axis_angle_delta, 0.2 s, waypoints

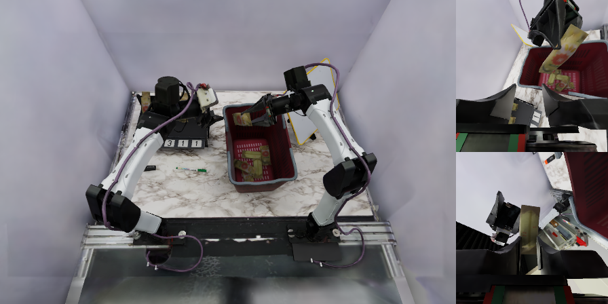R 303 -34 362, -2 93 -38, -58 -32 -75, 31. L 352 65 350, 37 -90 -24, -90 -29 -33, 60. Camera -170 39 957, 50 -1 -87, -1 -100 0

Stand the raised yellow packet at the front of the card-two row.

right position: 1.3 0.3 1.4; rotation: 0.24 0.95 -0.21 11.9; gripper: 2.6
left position: -4.3 -2.8 2.7; rotation: -0.18 -0.74 -0.64 21.2; gripper: 6.1
